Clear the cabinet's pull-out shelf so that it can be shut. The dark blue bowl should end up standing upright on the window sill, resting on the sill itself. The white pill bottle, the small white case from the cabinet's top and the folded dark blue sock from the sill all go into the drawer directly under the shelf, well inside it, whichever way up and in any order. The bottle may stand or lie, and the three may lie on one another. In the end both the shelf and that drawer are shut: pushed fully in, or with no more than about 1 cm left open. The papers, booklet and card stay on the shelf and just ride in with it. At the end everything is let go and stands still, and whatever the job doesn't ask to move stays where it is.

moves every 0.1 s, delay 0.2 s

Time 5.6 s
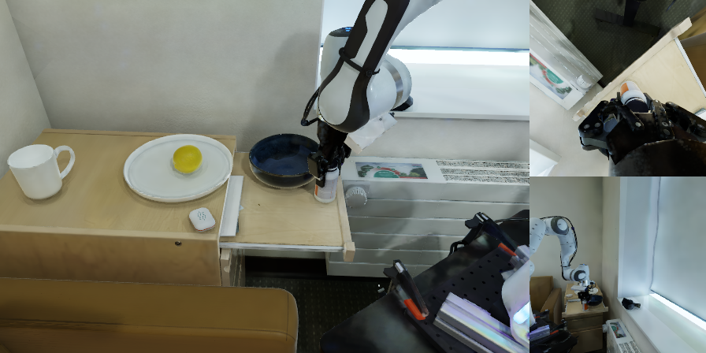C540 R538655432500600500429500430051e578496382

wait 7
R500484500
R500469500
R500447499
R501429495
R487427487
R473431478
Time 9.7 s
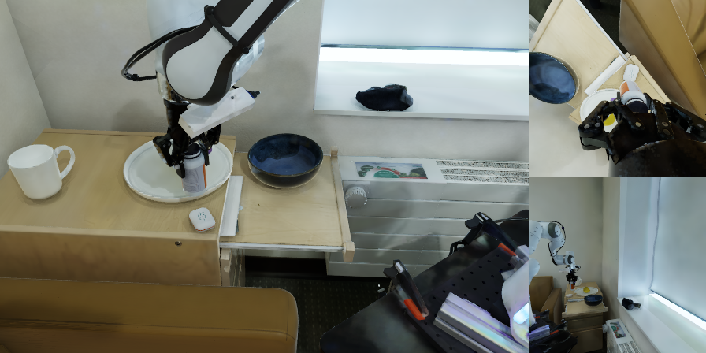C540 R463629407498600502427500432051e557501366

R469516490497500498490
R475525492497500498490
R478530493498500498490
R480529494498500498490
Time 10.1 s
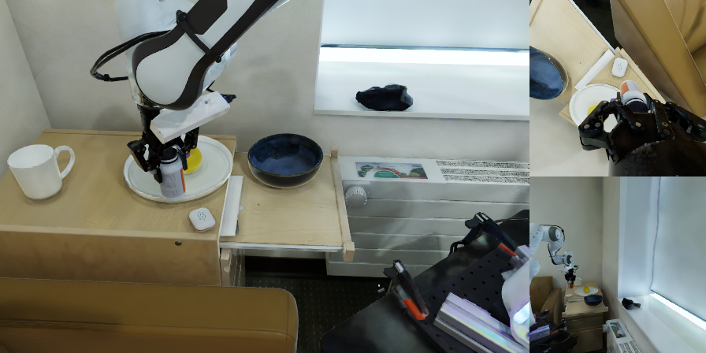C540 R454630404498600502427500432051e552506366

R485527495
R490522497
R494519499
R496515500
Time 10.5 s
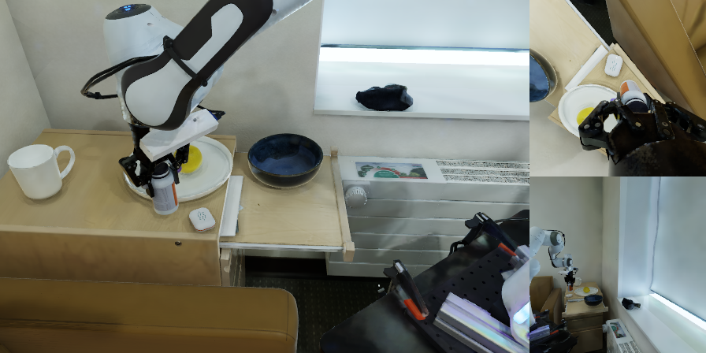C540 R449637403499600502427500432051e548513367

R496513500
R496512500
R496512499
R497513499
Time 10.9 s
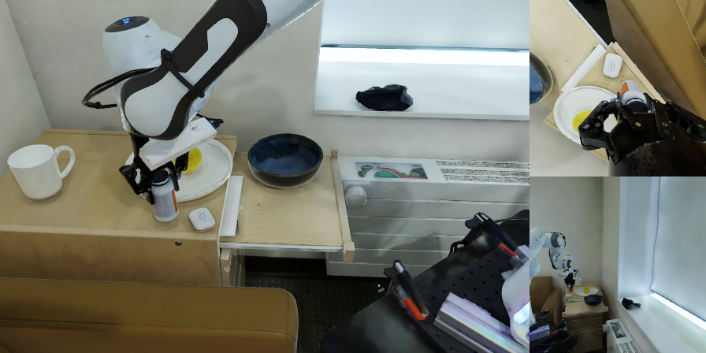C540 R449642403500600501427501432051e546517367

R496510500
R496508500
R496505500
R496503500
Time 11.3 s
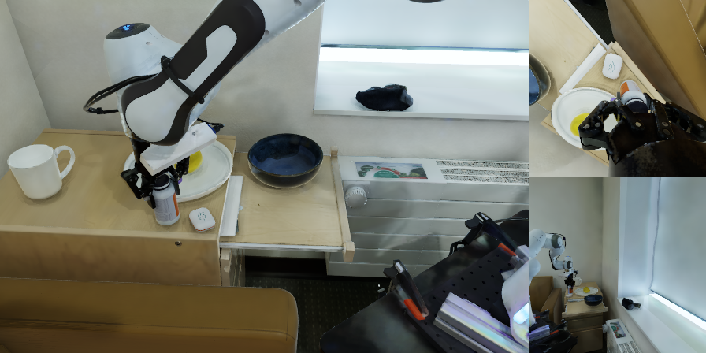C540 R449644403501600501427501432051e545518368

R496503500
R496503500
R497503500
R498503499
R498502499
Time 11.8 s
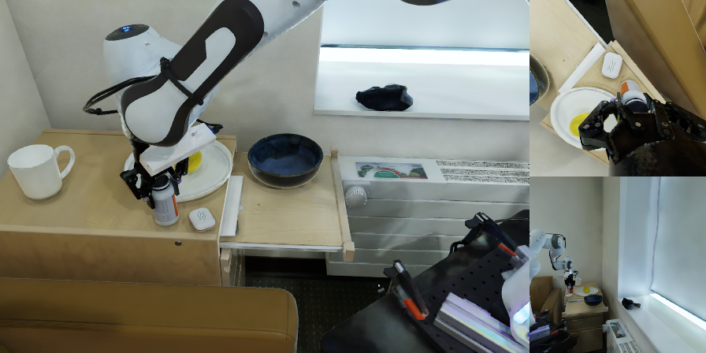C540 R448645403500600501427501432051e545519368

R499502499
R500502498
R500502498
R501502498
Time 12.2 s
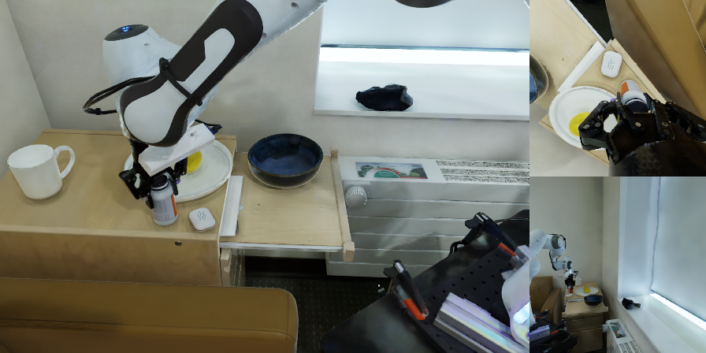C540 R448645403500600501427501432051e545519368

R501502498
R501502498
R501502498
R501502498
R501502498
R501502498
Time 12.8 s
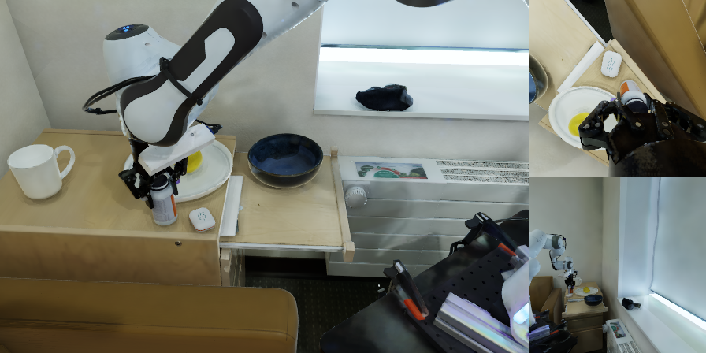C540 R448645403500600501427500432051e545519368

R501502498499500500525
R501502498499500500525
R501502498499500500525
R501500500500500500518
R499495503500500500509
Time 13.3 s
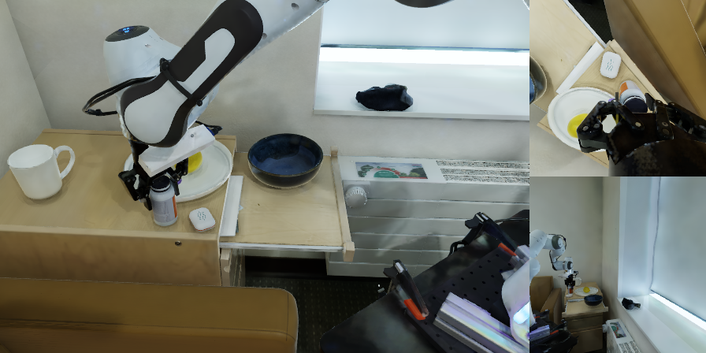C540 R448646402500600499427500432066e545519368

R499492504
R499492504
R501494502
R502496500
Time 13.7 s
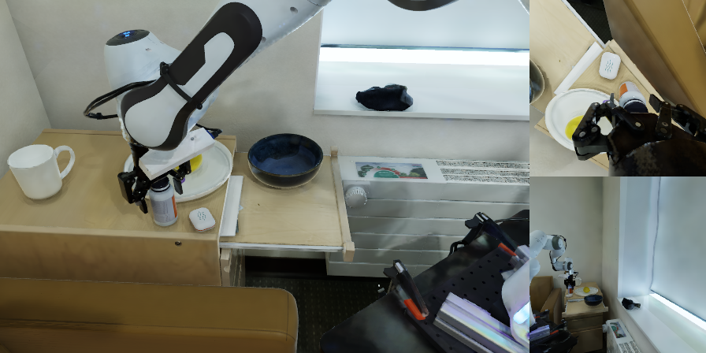C540 R447646402500600500427500432076e544520368

R503497499
R504497499
R504497499
R504498499
R503499499
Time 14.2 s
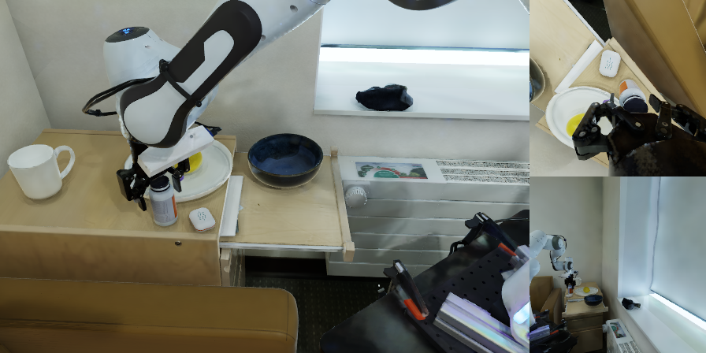C540 R447645403500600500426500432076e544520369

R502500499
R502500499
hold
hold
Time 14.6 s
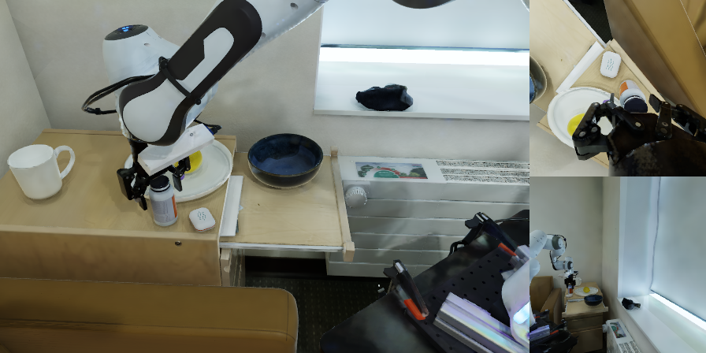C540 R448645403500600499427500432076e545520369

hold
R501486500
R501471500
R505452501501499500500
R509437503
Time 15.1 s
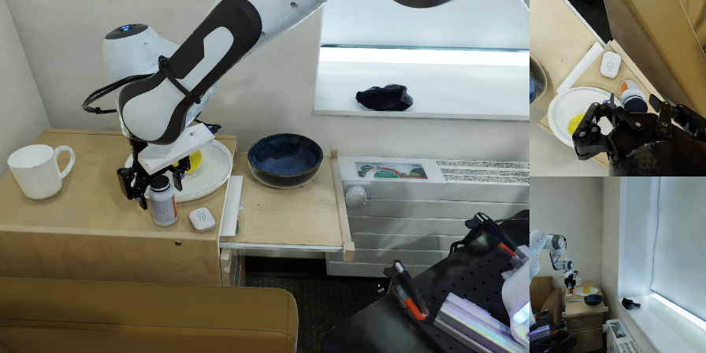C540 R447643403500600499427500432076e546518368

R523449508503497498500
R536467514504495497500
R545486518505494496500
R549502522506492496475
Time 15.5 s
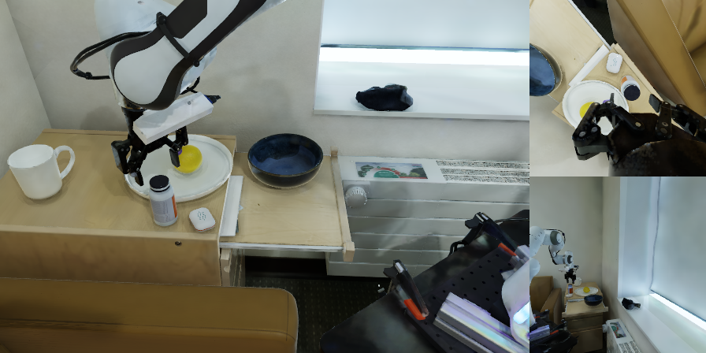C540 R450627405501600501428502430076e550510367

R549509524507491496475
R546510525507491497478
R543512524508491498488
R541513524508490498500
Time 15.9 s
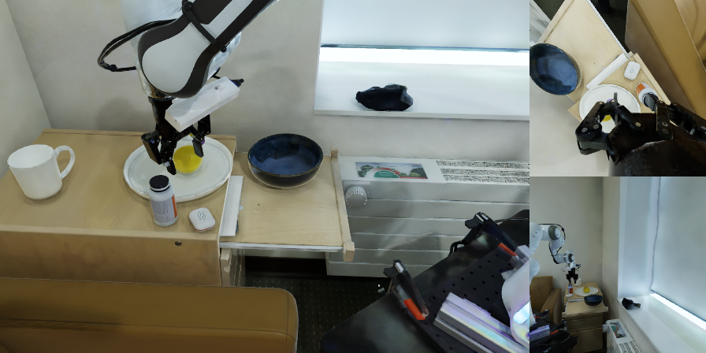C540 R465628411507600505433508426053e555503366

R539514523508490499500
R538515522508490499500
R538515523508490499500
R538514522507490499500
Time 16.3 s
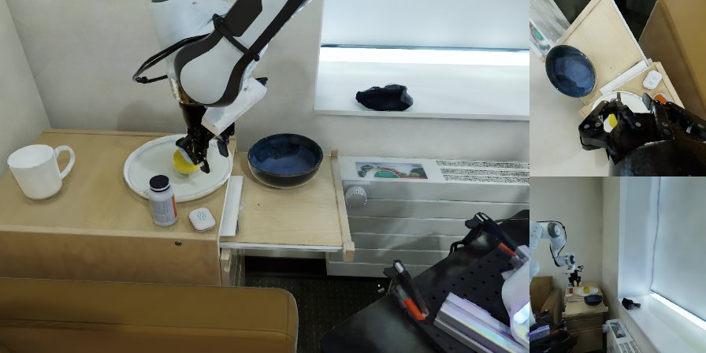C540 R478632418511599511440515422050e558500367

R537514522507490499500
R534513521507490499500
R528511518506491499500
R522509515505491500500
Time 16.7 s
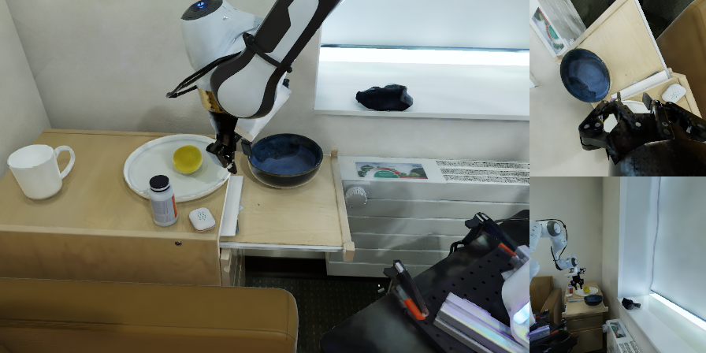C540 R491637425514598517446522419050e561499368

R512505510504493501500
R508504509504494502500
R506503508504494502500
R505503508504494502500
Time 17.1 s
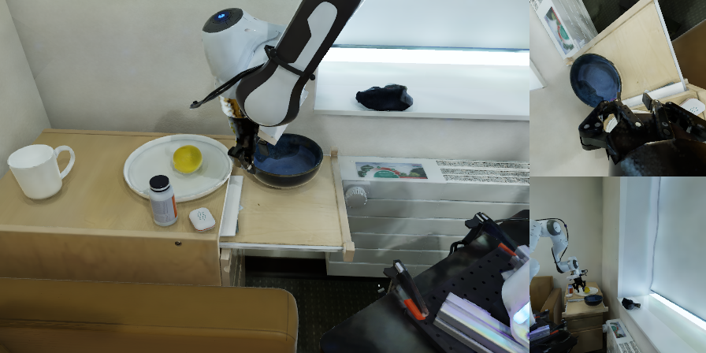C540 R498640428516597520450525417050e562498368

R504503507503495502500
R502503506503495502500
R501503506503495502500
R501503506503495502500
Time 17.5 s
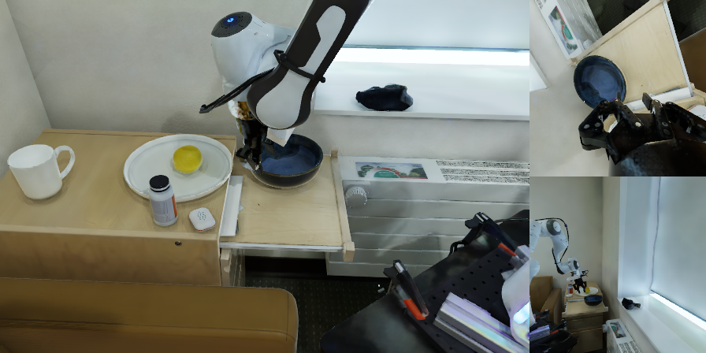C540 R502641430516596522453527416050e562498368

R501503506503495502500
R499502505503495502500
R496501503502496502500
R494500502502496502500
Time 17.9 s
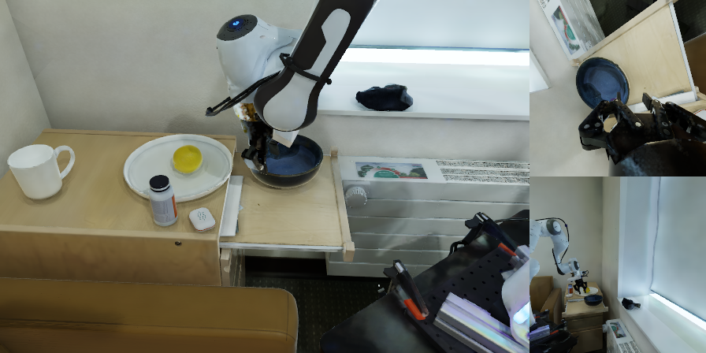C540 R504642432516596524454529416050e562498369

R493500502502496503500
R493500502502496503500
R493499502502497503500
R495500501502498502500
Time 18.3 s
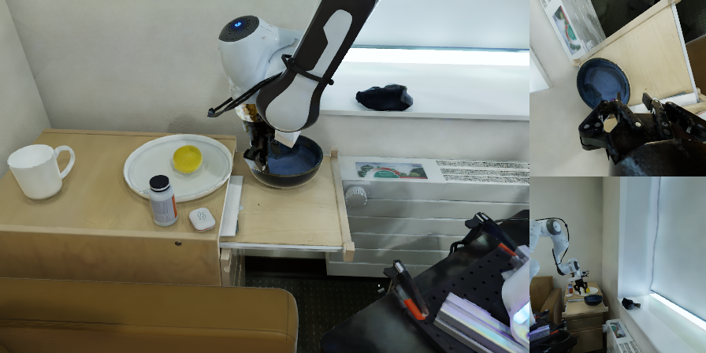C540 R504642432516596524455529415050e562498369

R497500501
R498500501
hold
hold
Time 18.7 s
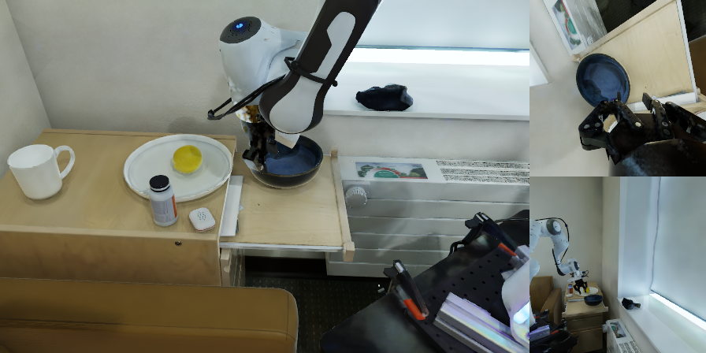C540 R503642432514596526458529414050e562498369

hold
hold
hold
R500506500
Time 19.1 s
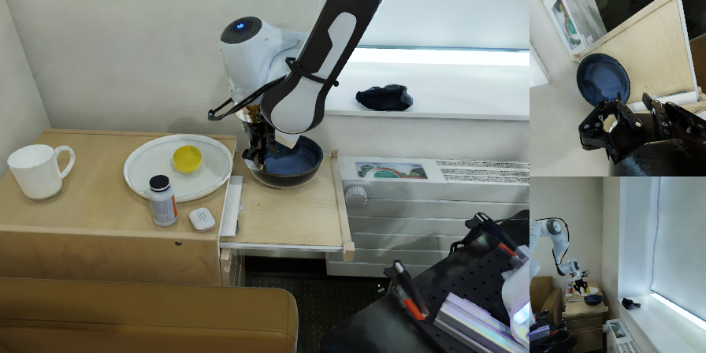C540 R503642433513596526456530415050e562498369

R501511501
R502523504
R503531507
R502532508
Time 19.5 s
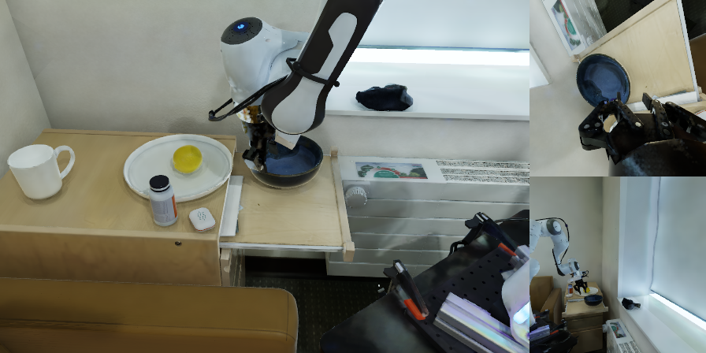C540 R503643432513596526456530415050e562498369

R501532509
R499529511
R497525512
R495522513
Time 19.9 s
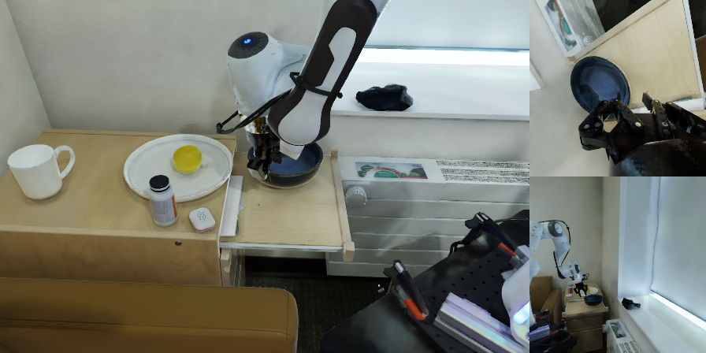C540 R505649432513596525456529415050e560501371

R495520512
R494516511
R495515511
R495515511
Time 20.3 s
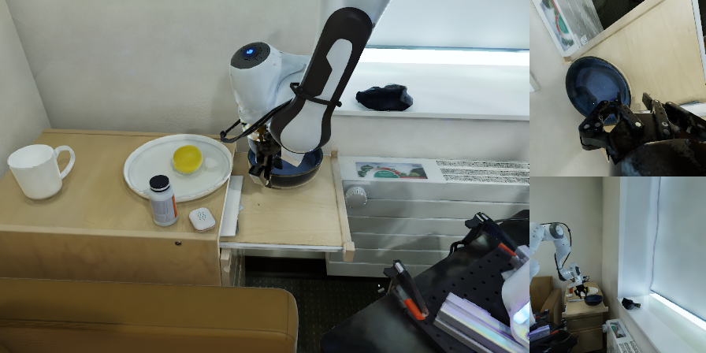C540 R506654433513596525456528415050e558504373

R496516511
R496517511
R496515511
R495512510
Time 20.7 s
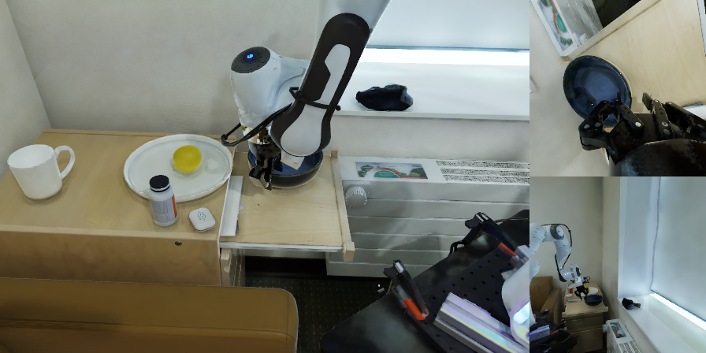C540 R506656434513596525456528415050e557506373

R495510510
R494508509
R495507509
R496507508
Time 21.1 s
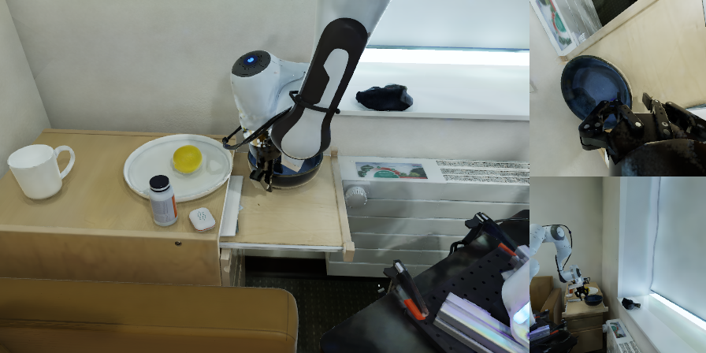C540 R506658434513596525456528415050e556507374

R497506505500499499460
R498504502500499499460
R499501500500499500460
R500499499500499500462
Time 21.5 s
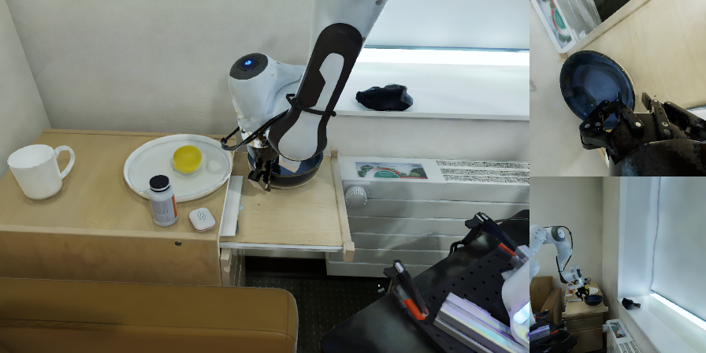C540 R505660436513596526456529415038e555509375

R500497499500500500472
R501497499500500500481
R501497499500500500491
R501497499500500500492
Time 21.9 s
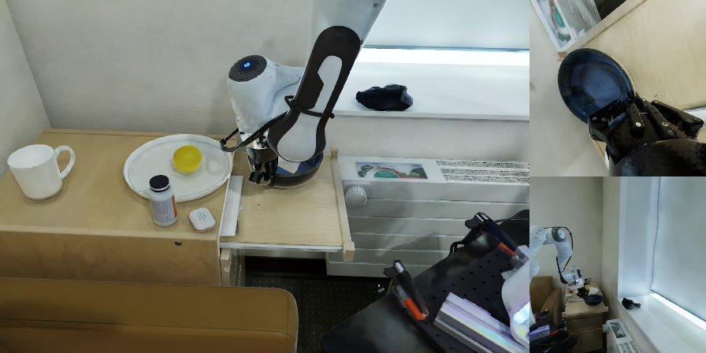C540 R505660437513596526456529415009e555510375

R501497499500500500492
R501497499
R501497499
R501497499
R501497499
R501497499
R501497499
R501497499
R501497499
R501497499
R500497499
R500498499
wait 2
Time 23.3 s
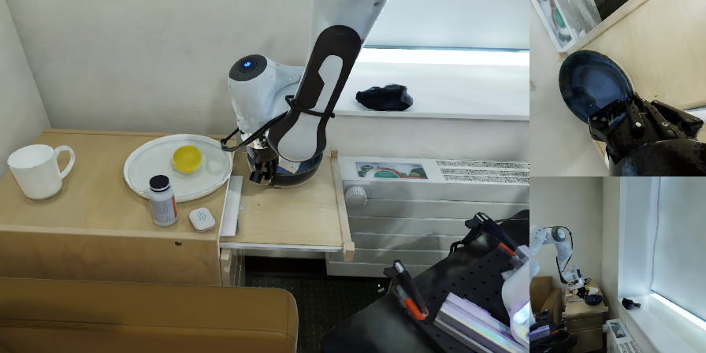C540 R505660436513596526456530415009e555509375

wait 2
R500483500
R501467500
R518452502
R536443504
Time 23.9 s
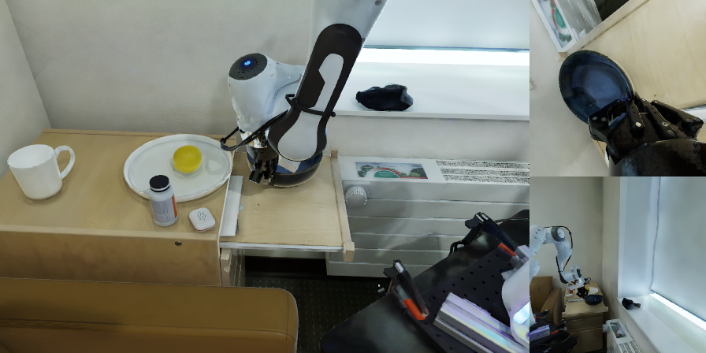C540 R505658436513596527456529415009e556508374

R551453504
R559466504498500498492
R560479503498500497492
R546489501
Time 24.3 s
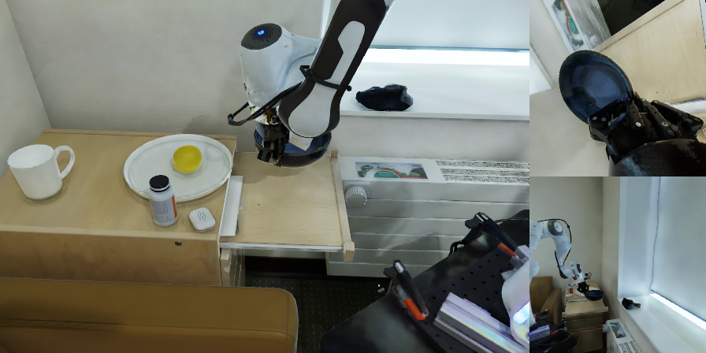C540 R511645439512595527455530416009e563498371

R541492503
R539492505
R543491508500497501492
R536491508
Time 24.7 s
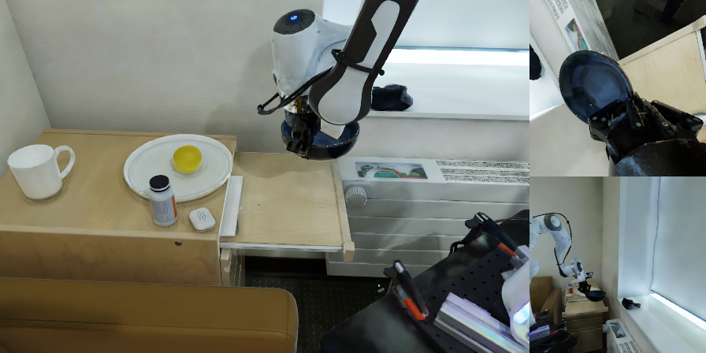C540 R528641439515596525455529416009e572492370

R538489509
R539488509
R543487510
R535489509
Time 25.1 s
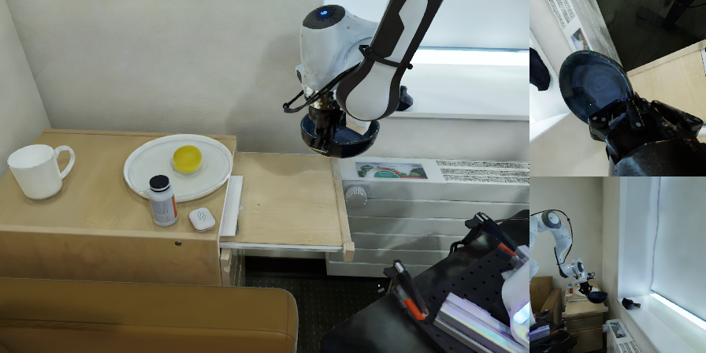C540 R539640440514596525455528416009e577489370

R537488510
R538488510
R542487511502497500492
R535488511
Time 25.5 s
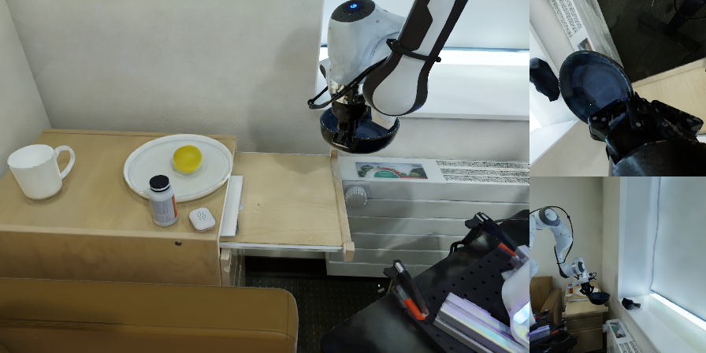C540 R552637442514596524455528415009e583486370

R537488511
R538487511
R543487513
R536488512
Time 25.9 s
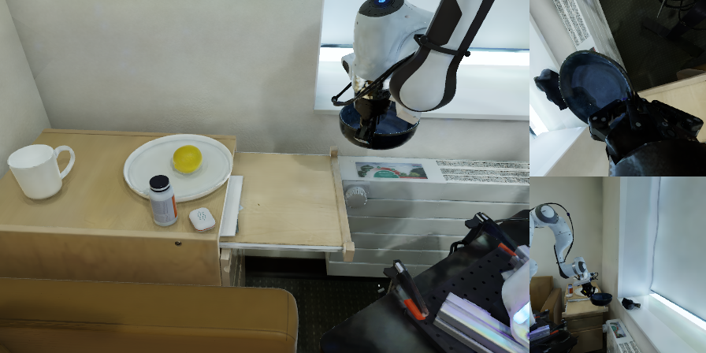C540 R563635443515596525455529415009e589483369

R538487513
R539487513
R543486515
R536487514
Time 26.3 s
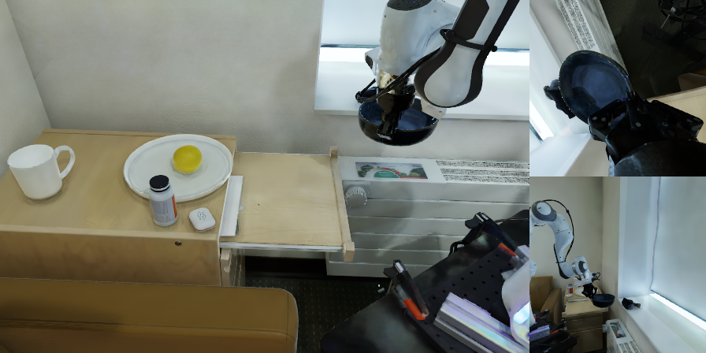C540 R575634444514596525455528415009e594481368

R538487514
R540486514
R545486515
R538487515
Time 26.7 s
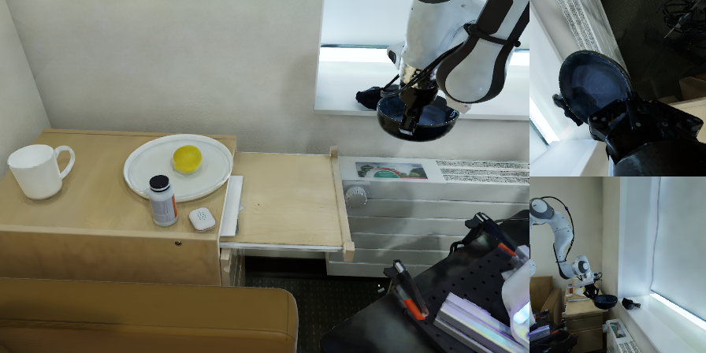C540 R587632446514596524455528415009e600480367

R540487517
R540486519
R545486522
R537487520
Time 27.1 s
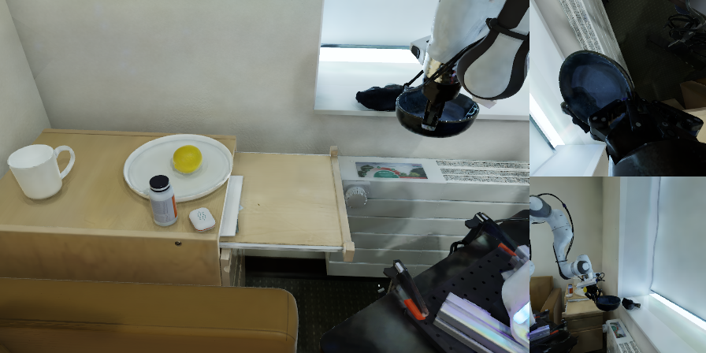C540 R597630447514596524455528415009e604479367

R537488525
R537489529
R540489534
R533490532
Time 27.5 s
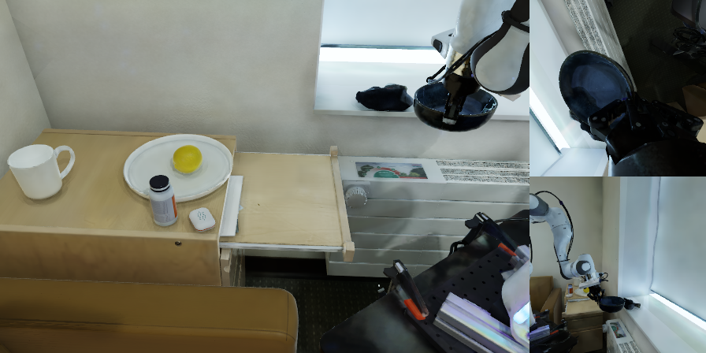C540 R610628451514596524455528415009e608479366

R530491541
R527492548
R528494555
R524498549
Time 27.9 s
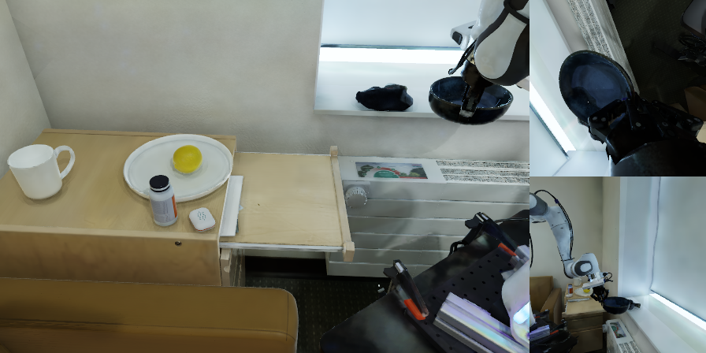C540 R618625455513596525455528415009e610479367

R522502552
R519504554
R517504560
R514504554
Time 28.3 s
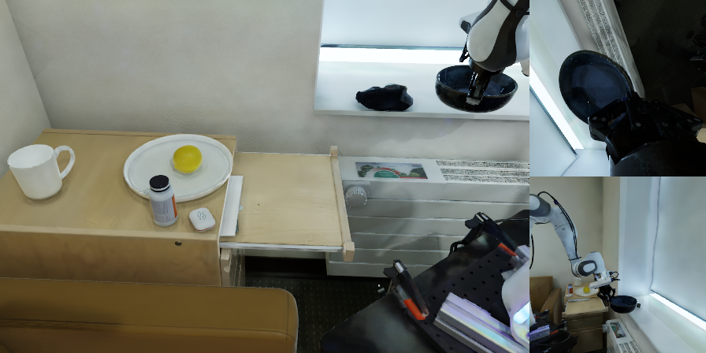C540 R625623467513596527455529415009e611481372

R512505557
R510507559
R509507563
R507507556
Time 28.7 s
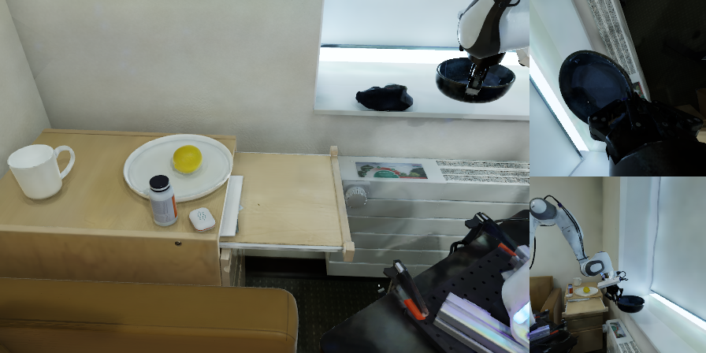C540 R628623478513595527456530415009e611485379

R507509557
R506510559
R507510563
R506509556
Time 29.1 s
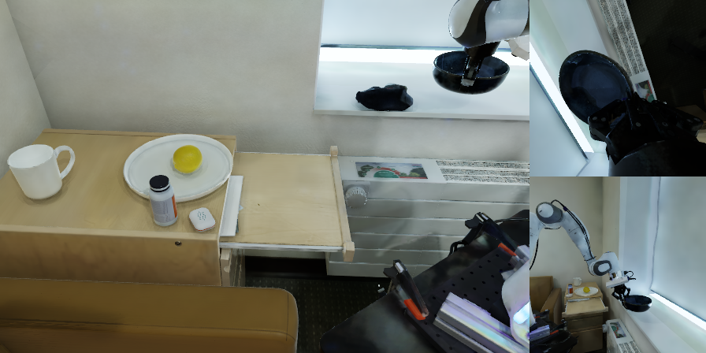C540 R630624490514595527456530415009e611490386

R506521552
R505530547
R504536544
R503536540
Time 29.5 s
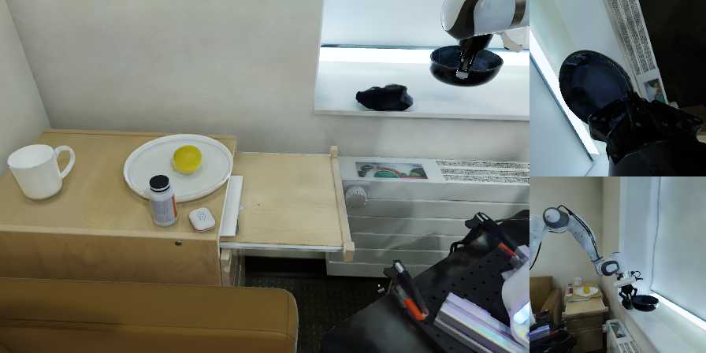C540 R632626502515595527457530415009e611496393

R502534533
R501530526
R501526521
R500521518
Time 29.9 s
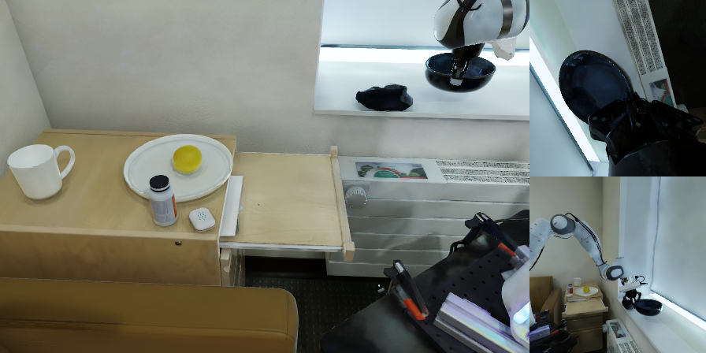C540 R632633507515595526457530415009e612502399

R500518517
R500516517
R499516517
R499517517
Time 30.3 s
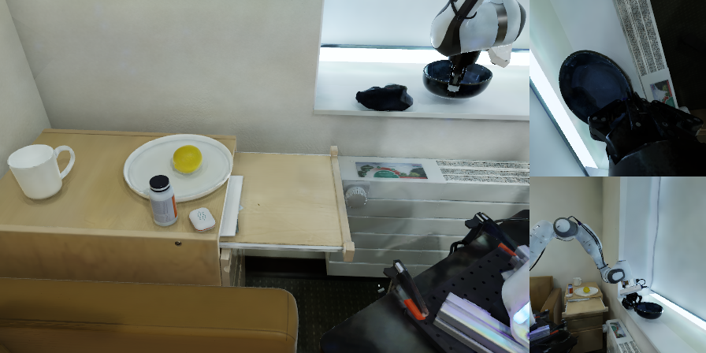C540 R633638508515596524457529414009e612506402

R499516517502500502492
R499513516502500502492
R500511516502500502492
R499508516503500503492
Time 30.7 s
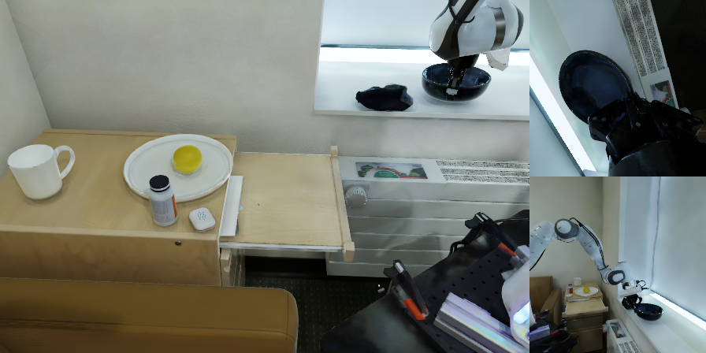C540 R633641508515596524457528414009e612507403

R499507516503500503492
R499507516503500502492
R500507516502500502492
R500507514
